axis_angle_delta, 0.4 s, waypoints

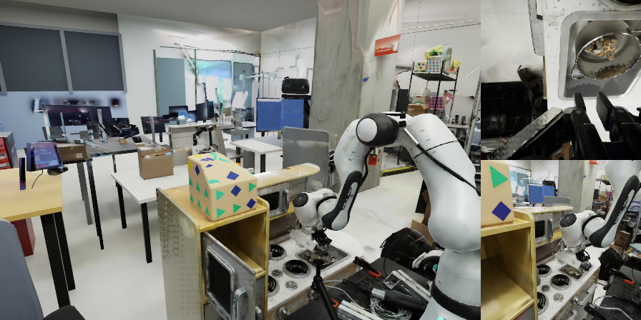R 551 -128 139, 8 -56 -82, 100 7 6, 20. Camera -202 808 853, 81 -52 -26, -54 -84 0

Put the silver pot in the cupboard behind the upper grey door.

position: 2.2 -5.4 -8.0; rotation: -0.53 0.38 -0.76 8.5; gripper: 2.1
